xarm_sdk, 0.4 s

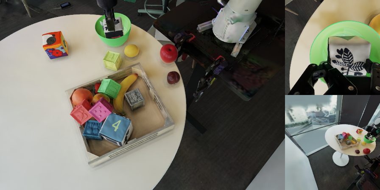R 437 -312 78, -2 1 -100, 56 83 0, 69. Camera 747 234 648, -30 -34 -89, -75 66 0
arm.set_servo_cartesian([437.0, -311.6, 77.6, -179.7, -1.0, 145.6])
arm.set_gripper_position(668)

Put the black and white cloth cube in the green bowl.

arm.set_servo_cartesian([435.2, -310.2, 76.9, -180.0, -1.0, 145.6])
arm.set_gripper_position(281)
